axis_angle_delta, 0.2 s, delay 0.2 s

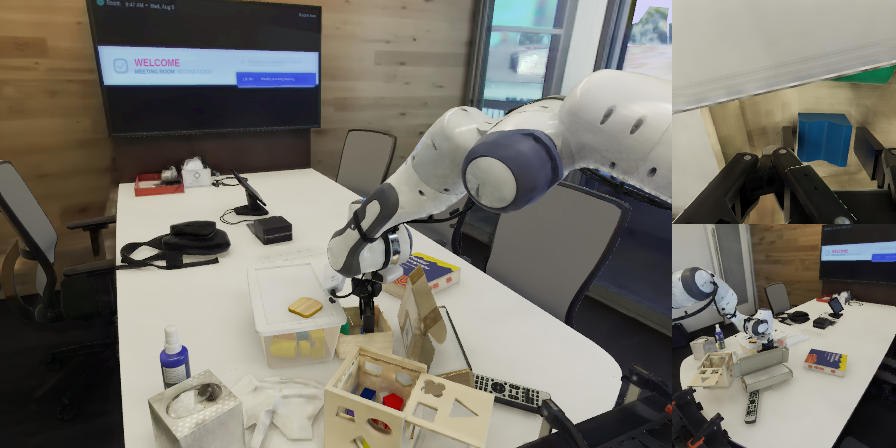R 686 134 24, -4 -3 -100, 92 -40 -2, 49. Camera -110 582 643, 86 -38 -34, -40 -91 2

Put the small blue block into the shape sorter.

position: 0.0 0.0 0.0; rotation: 0.03 -0.02 1.00 0.1; gripper: 0.1
